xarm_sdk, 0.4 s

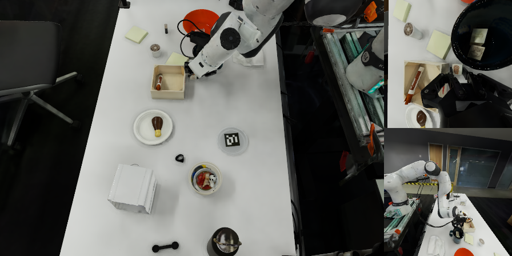R 606 -159 24, 31 -29 -90, -94 2 -33, 35. Camera 659 591 1012, -3 -45 -89, -100 6 0
arm.set_servo_cartesian([605.8, -159.0, 23.5, -160.0, -15.7, -96.6])
arm.set_gripper_position(335)

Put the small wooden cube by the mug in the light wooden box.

arm.set_servo_cartesian([603.3, -156.9, 35.9, -160.0, -15.9, -96.3])
arm.set_gripper_position(0)
